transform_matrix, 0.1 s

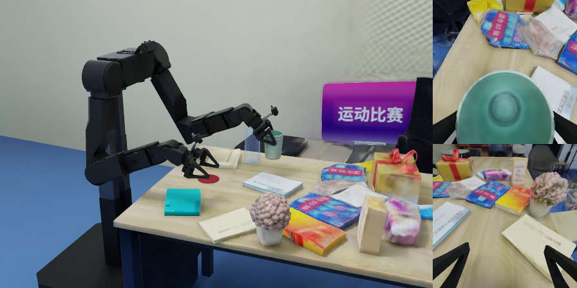R 444 -230 157, 93 0 -36, 1 -100 0, 99. L 583 148 163, 70 15 -70, 22 -97 1, 76. Camera 977 -1674 820, -31 88 -34, 94 34 0
right matrix: 0.356 0.005 0.934 0.444 0.001 -1.000 0.005 -0.230 0.934 0.000 -0.356 0.157; gripper: 0.099
left matrix: 0.678 0.224 0.700 0.583 0.164 -0.975 0.153 0.148 0.717 0.011 -0.697 0.163; gripper: 0.076

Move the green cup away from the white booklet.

left matrix: 0.697 0.255 0.670 0.607 0.182 -0.967 0.178 0.172 0.693 -0.002 -0.720 0.150; gripper: 0.070
